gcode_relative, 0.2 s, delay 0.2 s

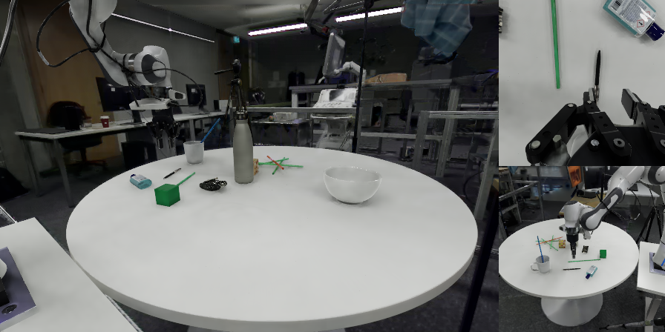R 579 270 124, -1 0 -100, -44 90 0, 40. Camera 61 -568 304, 74 61 -28, 63 -78 -3

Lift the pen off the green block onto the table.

M2
